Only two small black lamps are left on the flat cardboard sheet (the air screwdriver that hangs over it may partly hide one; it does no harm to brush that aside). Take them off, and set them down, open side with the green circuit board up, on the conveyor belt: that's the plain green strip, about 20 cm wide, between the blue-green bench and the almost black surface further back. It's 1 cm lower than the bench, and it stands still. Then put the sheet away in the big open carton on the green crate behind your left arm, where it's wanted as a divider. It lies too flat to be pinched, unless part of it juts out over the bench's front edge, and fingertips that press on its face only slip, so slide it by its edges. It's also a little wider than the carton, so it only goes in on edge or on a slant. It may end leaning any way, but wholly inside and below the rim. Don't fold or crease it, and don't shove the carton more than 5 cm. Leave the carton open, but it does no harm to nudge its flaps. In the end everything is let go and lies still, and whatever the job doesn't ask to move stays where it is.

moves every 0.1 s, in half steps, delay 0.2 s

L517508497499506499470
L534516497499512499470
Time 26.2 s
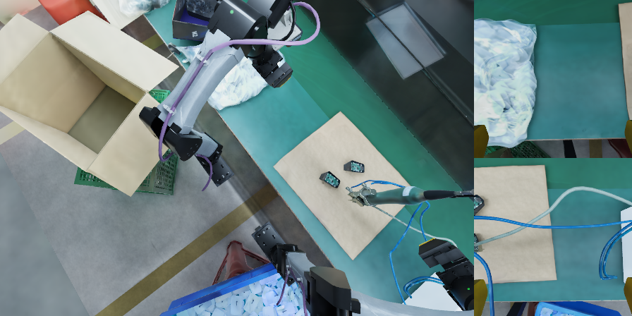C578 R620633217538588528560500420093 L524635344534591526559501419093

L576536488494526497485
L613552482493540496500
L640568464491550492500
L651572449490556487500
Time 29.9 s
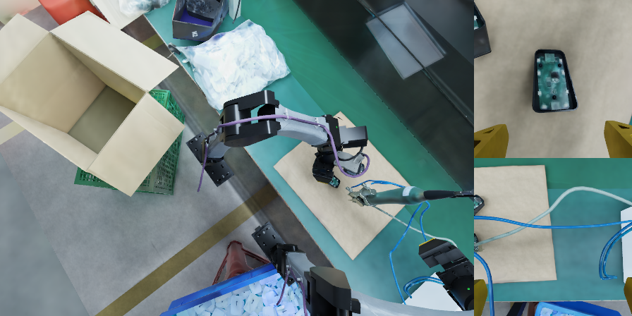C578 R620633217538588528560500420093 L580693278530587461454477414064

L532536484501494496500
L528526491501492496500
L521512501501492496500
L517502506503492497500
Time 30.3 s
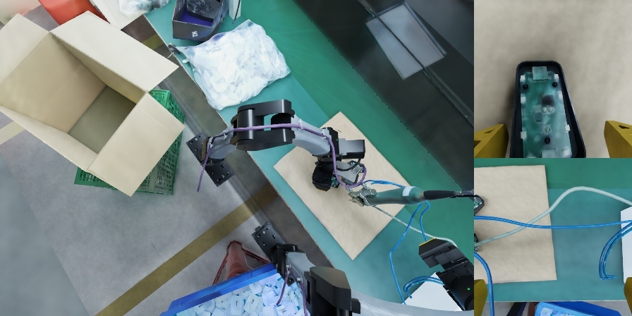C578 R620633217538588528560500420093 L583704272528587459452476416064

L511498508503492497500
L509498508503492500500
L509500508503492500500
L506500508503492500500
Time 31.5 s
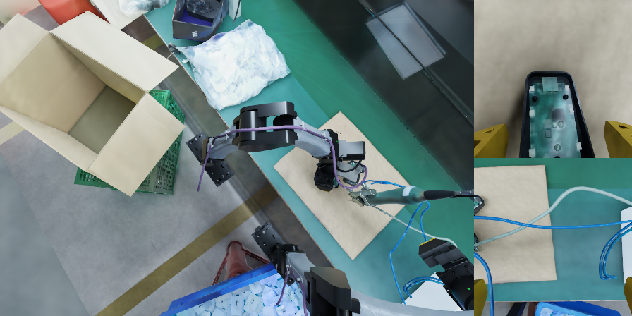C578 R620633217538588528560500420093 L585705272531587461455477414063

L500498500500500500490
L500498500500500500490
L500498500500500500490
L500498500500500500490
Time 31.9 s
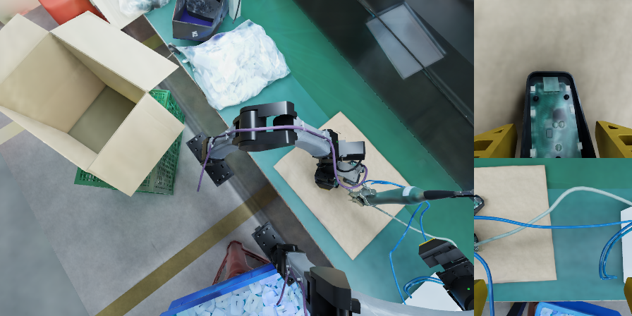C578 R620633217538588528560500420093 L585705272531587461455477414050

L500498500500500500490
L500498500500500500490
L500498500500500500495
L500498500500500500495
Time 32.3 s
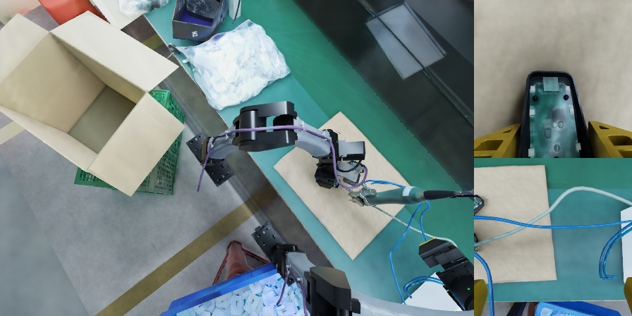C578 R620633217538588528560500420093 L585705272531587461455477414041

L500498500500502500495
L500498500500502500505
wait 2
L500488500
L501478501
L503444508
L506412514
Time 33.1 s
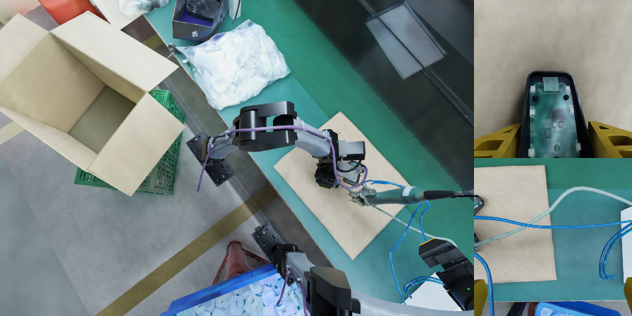C578 R620633217538588528560500420093 L585705272530587461455477414040

L526402551500486497500
L537404587501472496500
L548430634503452497500
L552458661503440500500
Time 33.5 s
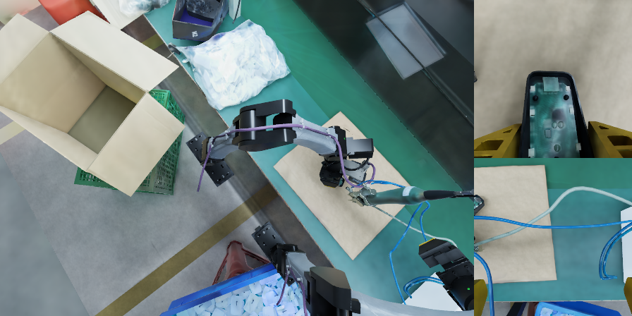C578 R620633217538588528560500420093 L588699274530587462457477413040

L548482668501434501500
L545504671500434506500
L534524674499432507500
L527526675499432507500
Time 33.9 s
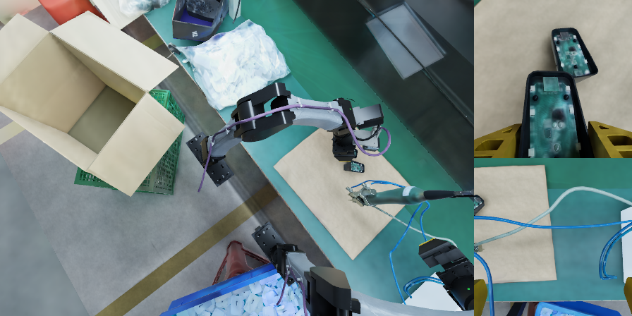C578 R620633217538588528560500420093 L597691299542587474483479404040

L516520678500432503500
L516512681501432499500
L507512678500434497500
L503512674501436496500
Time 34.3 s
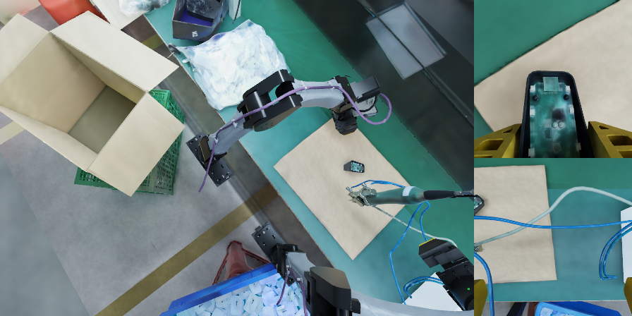C578 R620633217538588528560500420093 L601695325545588488517479404040

L500522651503446494500
L500528632503456494500
L508540598504472493500
L515546573504482493500
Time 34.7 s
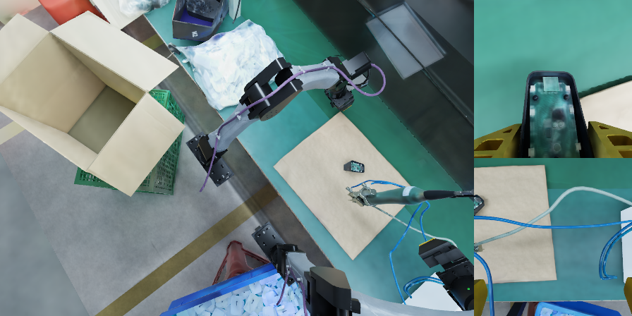C578 R620633217538588528560500420093 L600699350546589502545479413040

L517540554506490491500
L519526544506494491500
L519506538507494490500
L517494534507494490500
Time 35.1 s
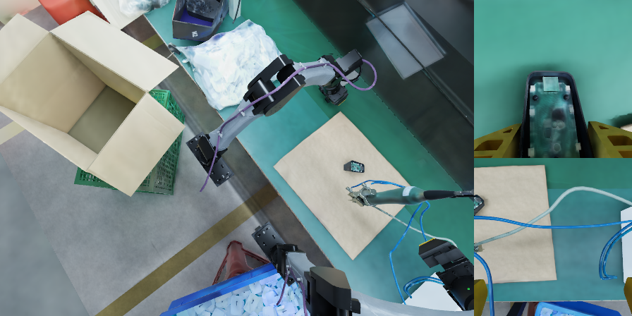C578 R620633217538588528560500420093 L599708357544590504552478417040

L514494531506496491500
L513496530506496491500
L512496528506496491500
L512496528504496493500
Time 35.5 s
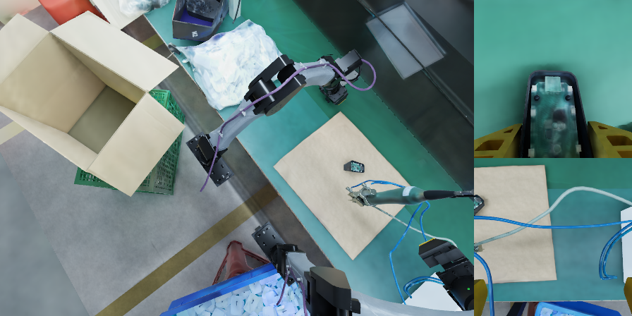C578 R620633217538588528560500420093 L600708358545589505552478417039

L509498523503496494500
L507498515
L503498506
hold
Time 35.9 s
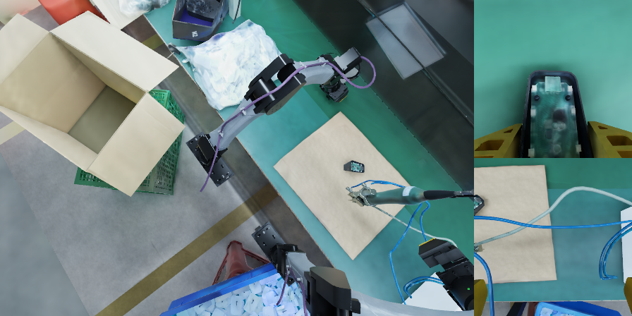C578 R620633217538588528560500420093 L601708361547588507552478418039

hold
hold
hold
L501500499500500500524
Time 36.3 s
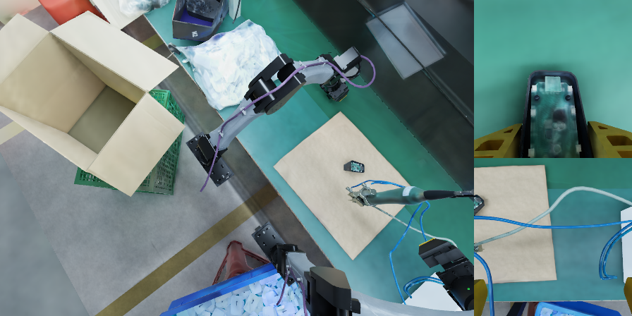C578 R620633217538588528560500420093 L601708362548587508552478418039

L500500497500500500524
L499500499500500500515
hold
hold
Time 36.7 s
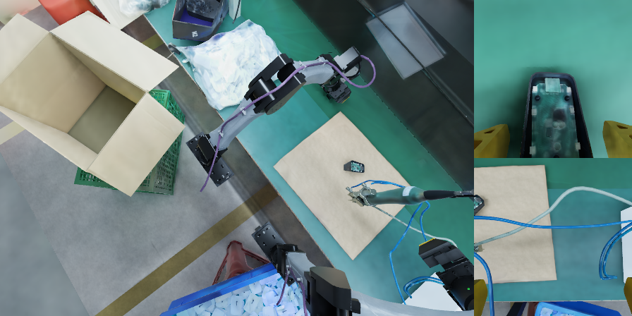C578 R620633217538588528560500420093 L602708362549587508553478418062

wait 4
L490486496
L482472496
L463440486
L445410479501502501500
L467396434501516499500
L501396394503528497500
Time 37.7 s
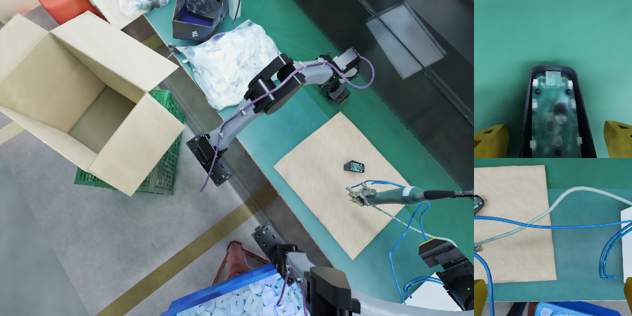C578 R620633217538588528560500420093 L599708361547588507553478418063

L521426350501540499500
L528460312499550504500
L517478298496554507500
L506472309497552506500
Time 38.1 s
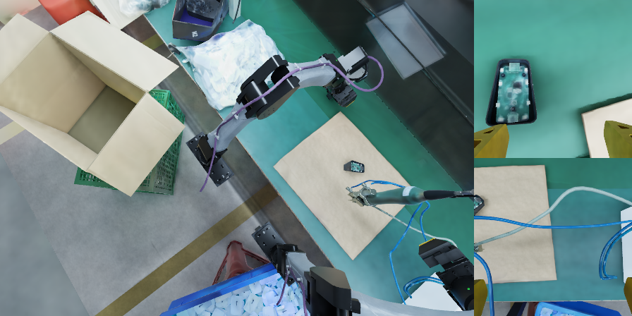C578 R620633217538588528560500420093 L601696349551586505544479413063

L494458320499550501500
L490450325499550499500
L483450335497548497500
L476456347497546500500
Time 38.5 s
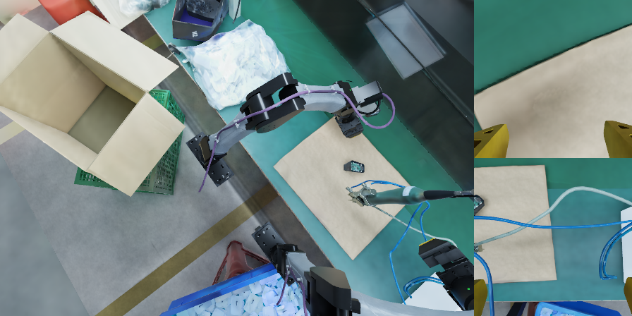C578 R620633217538588528560500420093 L605697323547588494525480405063

L469464374496538501500
L465466396496534501500
L464468423497526503500
L467468439497522500500
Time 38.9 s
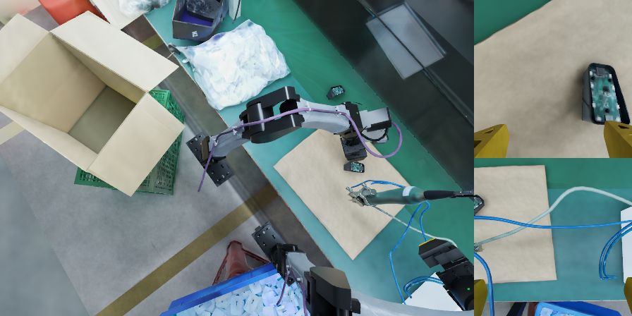C578 R620633217538588528560500420093 L606693298546587483503479402063

L473468459497516500500
L473470471497514500500
L477468478497512500500
L477470478497512500500
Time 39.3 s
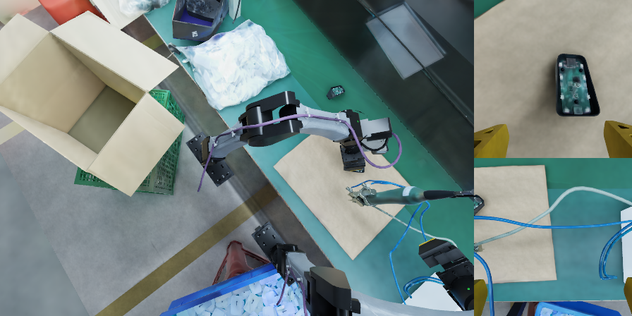C578 R620633217538588528560500420093 L604693292544588481498479402063

L477468478497512500500
L477470478497510500500
L480472480497510500500
L486484486497506500500
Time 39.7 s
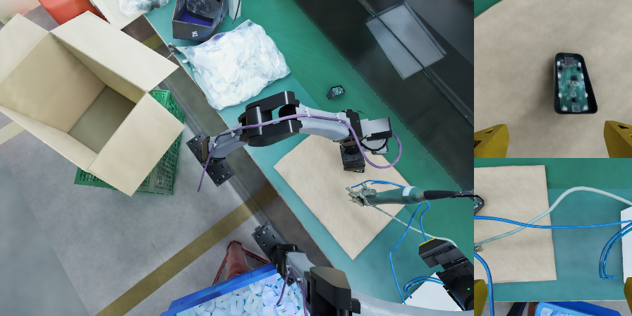C578 R620633217538588528560500420093 L604693291544588480497480402063

L490498493
L493510499
L497510500
L501504501
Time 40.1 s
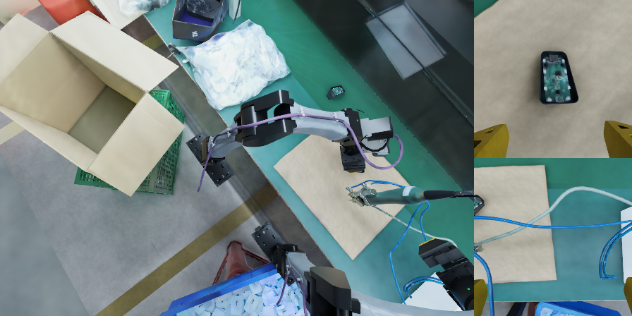C578 R620633217538588528560500420093 L601688289544587477492478403063

hold
L504502501
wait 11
L510514496
L518528490
L531552483
L544576478
L547580481
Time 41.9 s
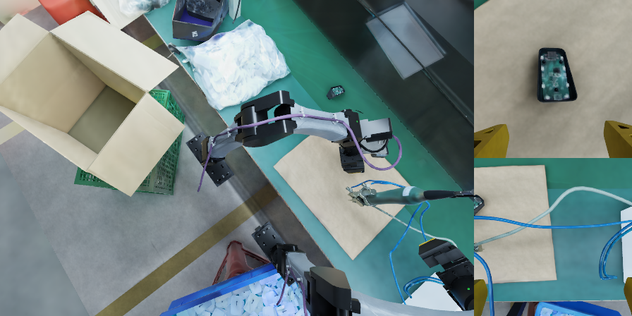C578 R620633217538588528560500420093 L601690288543587477492478403063

L551568485
L548540494501494493500
L547524498503494491500
L535512504504494493500
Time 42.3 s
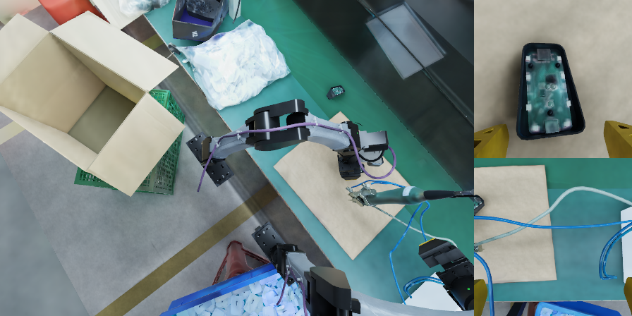C578 R620633217538588528560500420093 L605703283540588475491477403063

L527508507503494494500
L520510508504494496500
L517510508503494497500
L516510510504494499500
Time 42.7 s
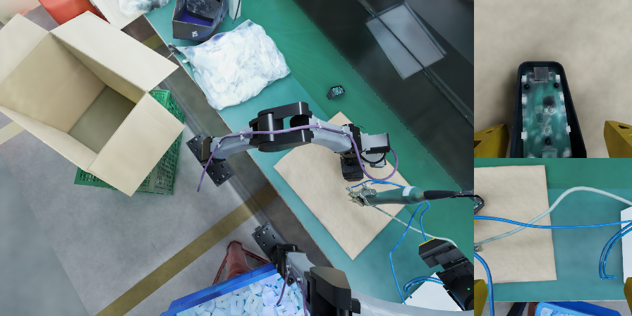C578 R620633217538588528560500420093 L608704283542587475491476403063

L514512508504494499500
L511510508504496499500
L507506504
L506500503
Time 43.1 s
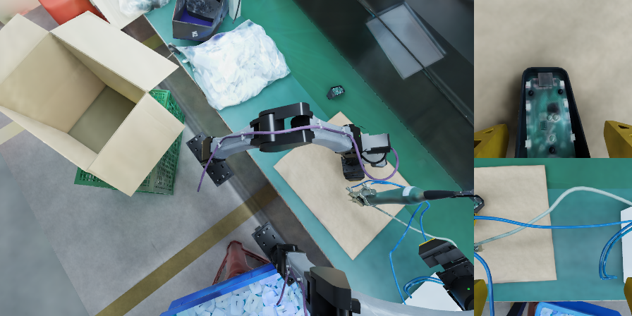C578 R620633217538588528560500420093 L609705283543587476492477403063

L504498501
hold
hold
L499502499500500500495
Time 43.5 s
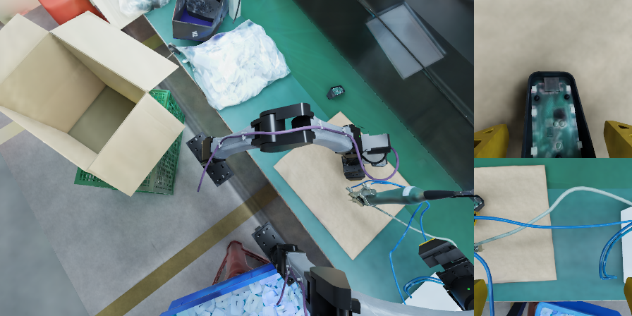C578 R620633217538588528560500420093 L610705284543587478493478403063

L499502499500500500495
L499502499499500501490
L497502500499500501490
L497502500499500501490
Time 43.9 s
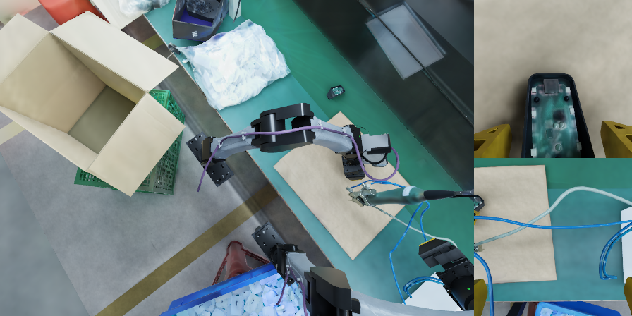C578 R620633217538588528560500420093 L610705284544587478493479403057

L497502500499500501490
L497502500499500501490
L497502500499500501490
L497502500499500501490
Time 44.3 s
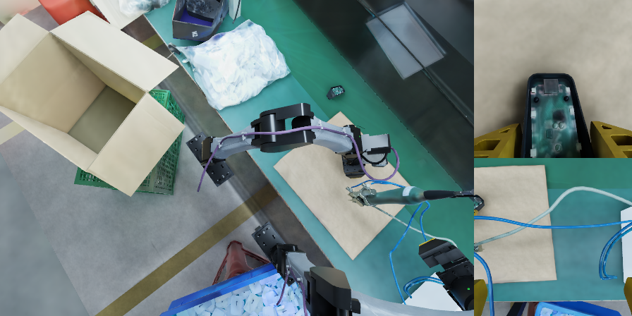C578 R620633217538588528560500420093 L610705284544587478493479403042

L497500500499500501495
L497502500499500501495
L497502500500500500495
L497500500500500500505
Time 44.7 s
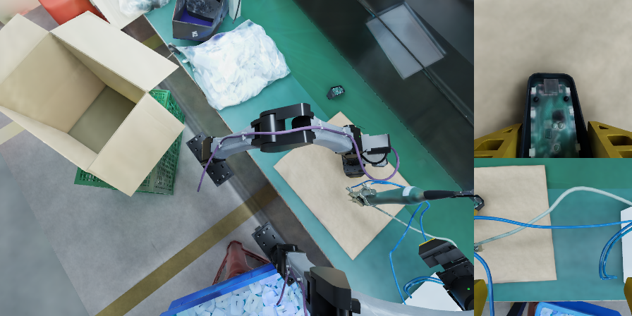C578 R620633217538588528560500420093 L610705284544587478493479403040

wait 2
R513510504500500500481 L499490501
R527520510501502501481 L497480503
R558550524504504501490 L504452524500496500500
R588574536506508503500 L513426544499490501500
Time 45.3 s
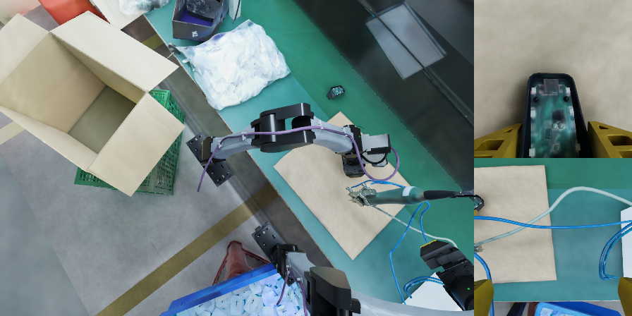C578 R620634217538588528560500420080 L610705284544587478493478403040

R609602551507510504500 L532428593500470500500
R621610557507514501500 L545448642501450501500
R615616563508516497500 L535486678501434507500
R609616568508518494500 L524520689502428513505
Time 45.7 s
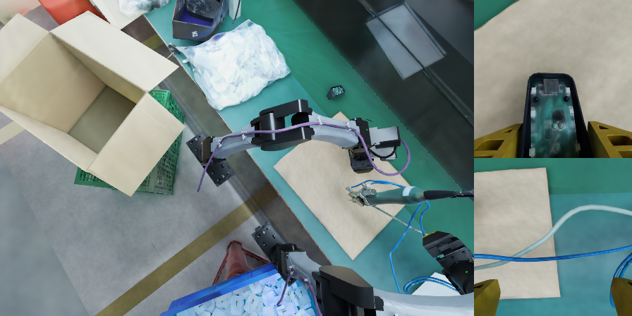C578 R630647223534589530559505419075 L615696290548585480498478403039

R600618576508518494500 L506530682500428514500
R593622580510520493500 L501520675500430511500
R577626581510520493500 L498516653500440506500
R566628582511520494500 L497518634503448503500
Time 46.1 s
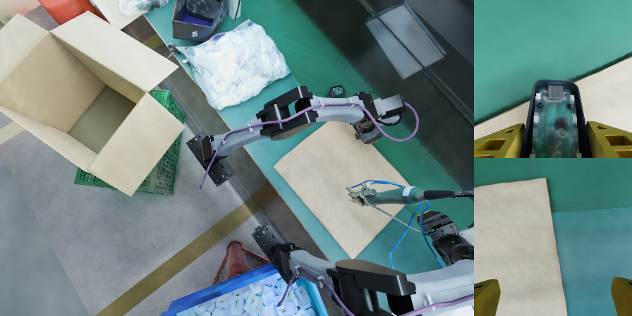C578 R642665233532589532555509417075 L622697315550586494528477407038

R556618572510518493500 L491538598503466506500
R549608565508518491500 L493552569503478506500
R537592542506514491500 L498546545504488504500
R533578527504512490500 L502532535506494500500
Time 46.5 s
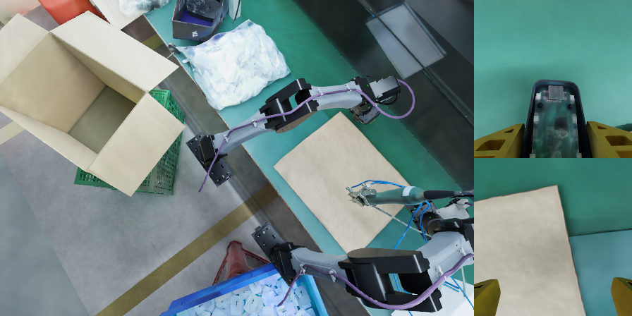C578 R648689247532589534550515415075 L623702336549587506553477418038

R527558513503510491500 L507506530507494496500
R523544505501508493500 L506500528507496496500
R518526504501504493500 L503500528506496497500
R514518503500504494500 L502500527506496497500
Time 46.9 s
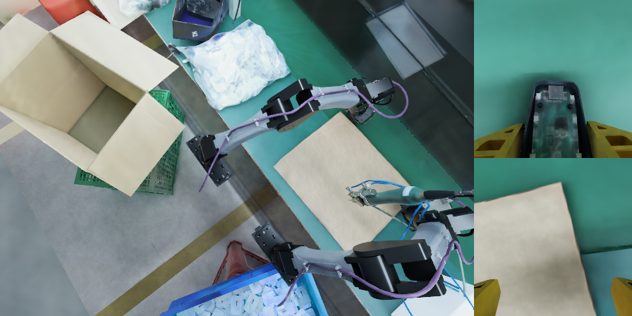C578 R650701251534587535546516413075 L622708338547588507555477419038

R509514503 L502500527506496497500
R507514501 L502500524506496497500
R504516501 L502500521504496499500
R504516501 L500500514
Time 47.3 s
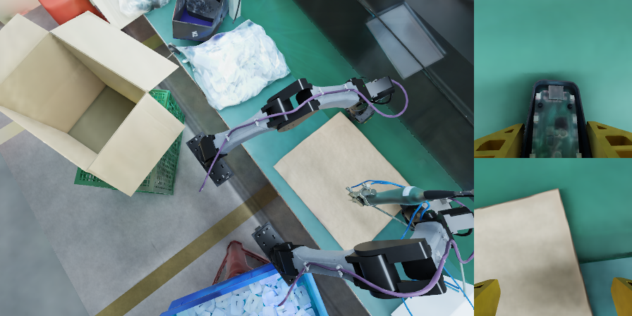C578 R652702252537586535546516413075 L622708339548588507555477420038

R501516501 L501500507
R499512501
R500506500
hold
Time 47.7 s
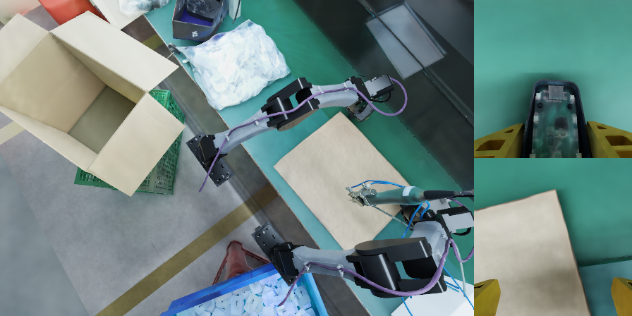C578 R652704252537586534545515412075 L622708341548587509556478420038

hold
hold
hold
R499508499 L499500499501500501522
R496518496 L499500499500500500522
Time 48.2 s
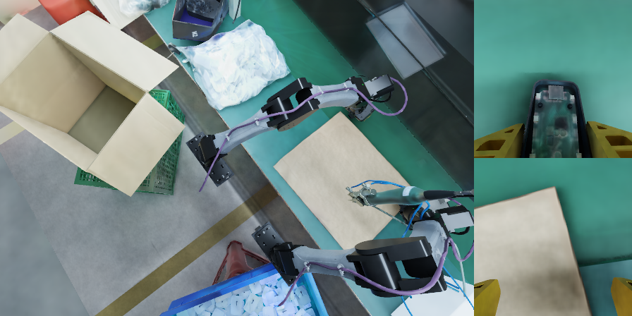C578 R652704252537586534545515412075 L623708342548587510556478420038

R494522497 L499500499500500500513
R493524496499498501500
R500518497 L490482496
R501514499 L482466493
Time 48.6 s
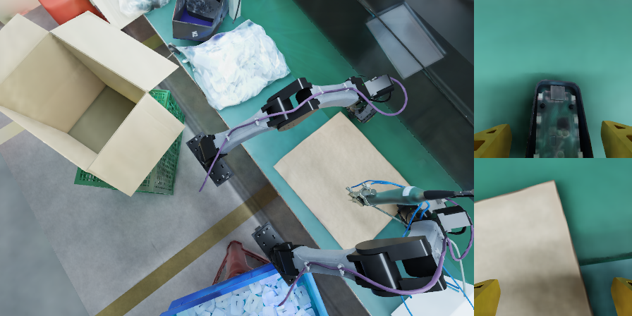C578 R652707251537587534545515412075 L623708342548587510556478420059

R497510503 L460434486501502501500
R493506504 L440396481
R486506509 L422344462516514496500
R482506513 L408314448528526491500
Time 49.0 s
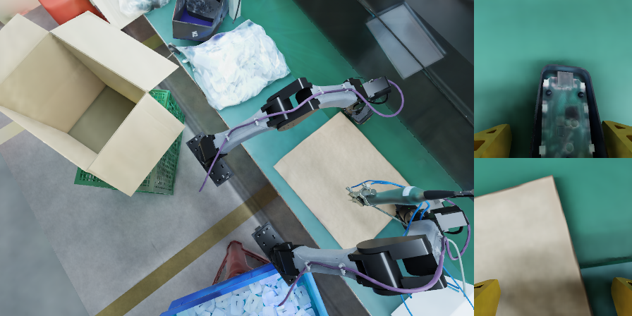C578 R652708252537586534545515412075 L619710341545589509557480421059

R476506516 L388320434540538494500
R470506516 L382340426545546494500
R463504520501496507500 L372376419549550495500
R458504526503494508500 L361404422552552498500
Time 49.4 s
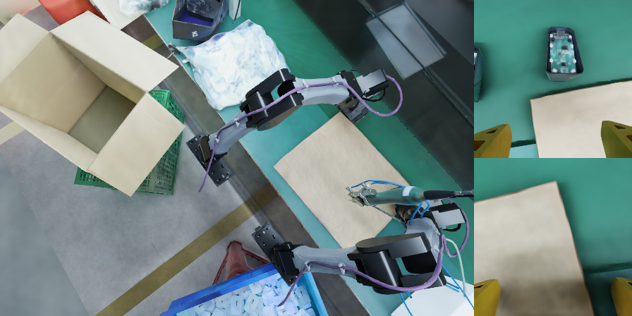C578 R652709253540586533545512412075 L605691336545588513552486416059

R449504534504492510500 L348428432554550500500
R442504539503490511500 L347440439557550497500
R437504544504488513500 L348468443554548497500
R434504544503486514500 L352492442552548498500
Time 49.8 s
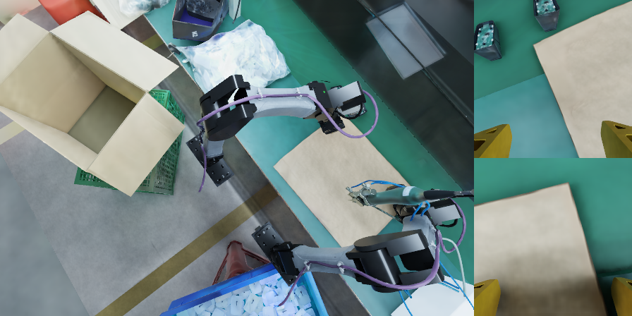C578 R652709255542585532546510412075 L581678324547586520530506405059

R428504547503486514500 L374522432544546507500
R425504550503484514500 L390542420538544512500
R421504552504484516500 L412554410530540521500
R421504552504484516500 L414562407526536525500
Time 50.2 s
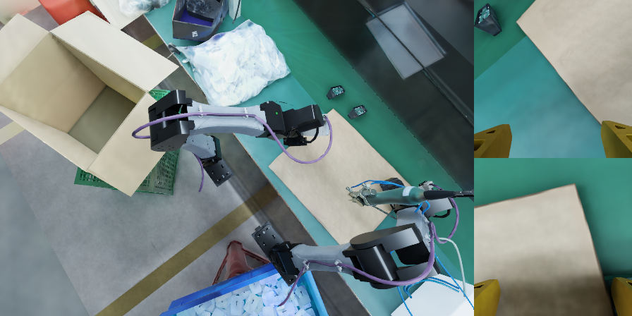C578 R647709262541585533550509414075 L554679311550582528503530405059

R421504552504484516500 L416558409526530531500
R421504552504484516500 L407558412527524535500
R420502550504482516500 L402548420533520532500
R420502547504482516500 L393548429541518532500
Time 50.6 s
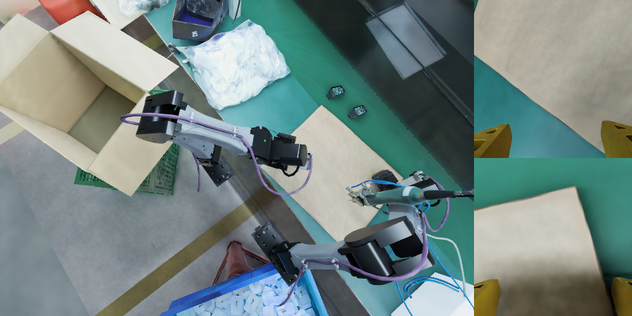C578 R641709269539585536555509417075 L544688293547584526475541412059

R418502546503482517500 L389534444553520524500
R418504546502482516500 L391516457558522512500
R417504545502482516500 L405492474561524495500
R415502543502482516500 L422476482561524481500
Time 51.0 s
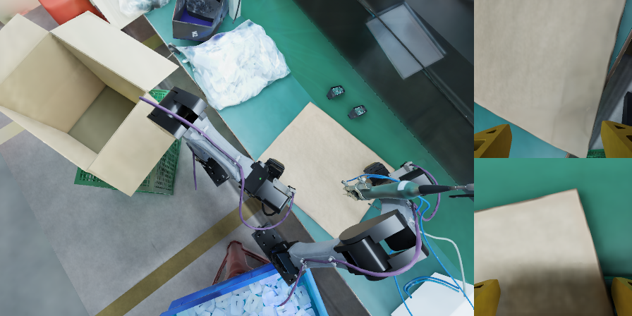C578 R635709277537585538561509421075 L530696275541585533451551429059

R414502542502482516500 L443478498562514468500
R414502542502482516500 L458486509565506460500
R414502539502482516500 L476498521563496447500
R413502537502482516500 L489502526557494439500
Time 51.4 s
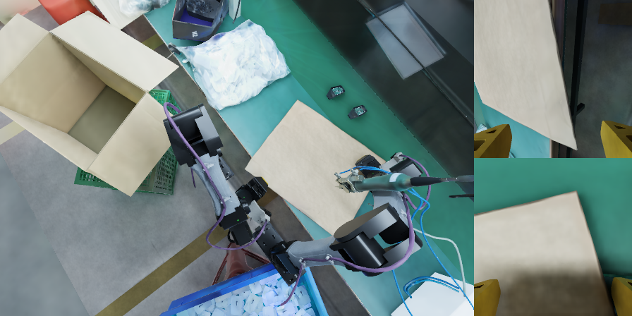C578 R628709284534585541566509425075 L518698265552572546444570456059

R413502535500482517500 L497504528550500432500
R411502533500482517500 L502504527545506429500
R410502532499482516500 L503498523538514436500
R410502529499484516500 L503490517531520443500
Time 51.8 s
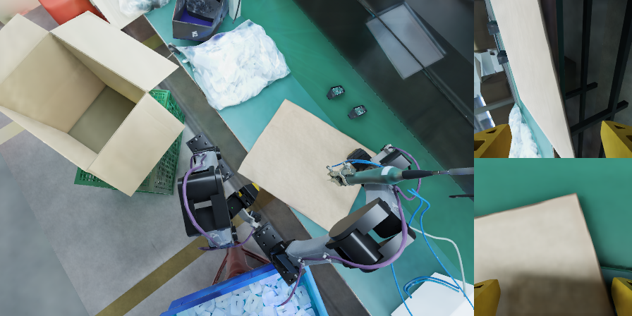C578 R621709291532585543570509430075 L515707266566540564465591479059

R415504515499488516500 L504476513524522456500
R424504503499490516500 L503466508522520469500
R439504493499492516500 L503456506520514480500
R452504492499494516500 L501452504520510489500
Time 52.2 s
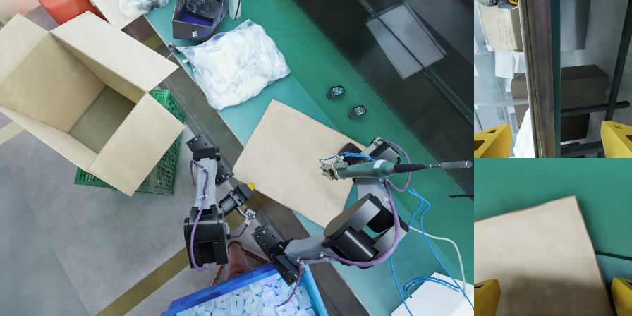C578 R614709296529585545574510433075 L515714269576517563487599490059

R458504492497494514500 L500452503523508494500
R458504492497494514500 L499452504524506498500
R458504492497494514500 L499454507525506500500
R458504492497494514500 L497454509525506500500
